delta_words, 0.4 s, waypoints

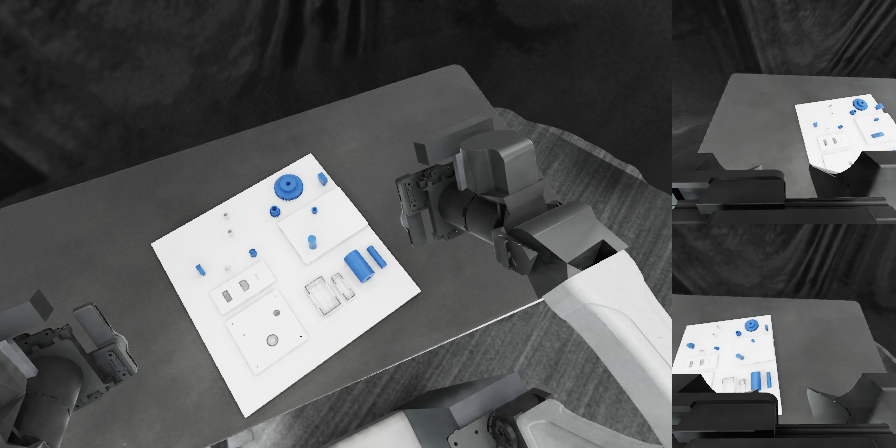R 141 552 274, -33 69 64, 90 2 44, 74. L -308 540 62, -32 68 66, 90 0 44, 74. Camera 762, 0 91 42, 100 0 0

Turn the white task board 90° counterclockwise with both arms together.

R left 33 down 17 near 16 tipnear 3 ccw 2 tipright 1 L right 14 down 17 away 34 tipnear 1 cw 4 tipright 1 close 9
